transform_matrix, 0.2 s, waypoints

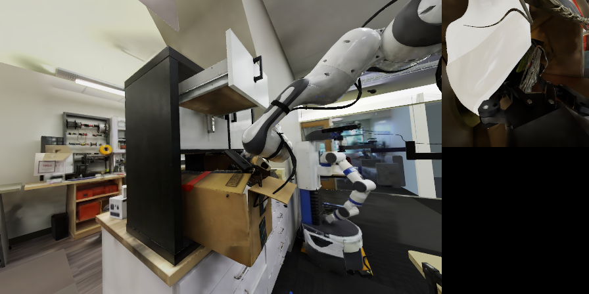R 720 -22 201, 57 5 -82, 79 -28 54, 69. Camera 380 524 370, 57 -82 5, -82 -57 -5
matrix: 0.199 0.795 0.574 0.720 0.959 -0.279 0.054 -0.022 0.203 0.539 -0.817 0.201; gripper: 0.069

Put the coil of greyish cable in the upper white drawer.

matrix: 0.190 0.773 0.605 0.712 0.958 -0.281 0.059 -0.024 0.216 0.569 -0.794 0.229; gripper: 0.030
